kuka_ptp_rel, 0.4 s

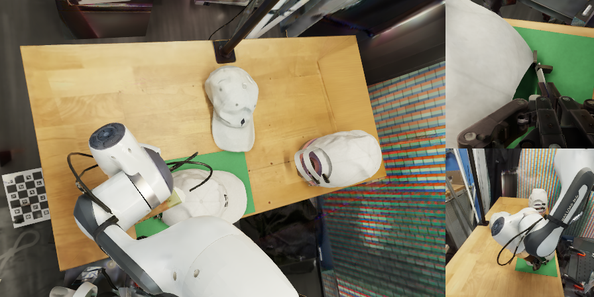R joints 10 23 20 -129 -21 115 14, 350 149 30, -37 -44 -81, -56 81 -18, 3. Camera 383 292 886, 19 -35 -92, 15 -91 38

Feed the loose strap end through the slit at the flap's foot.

PTP_REL {A1 0.25, A2 0.01, A3 -0.18, A4 0.04, A5 0.08, A6 0.03, A7 0.38}
GRIP(0.0)
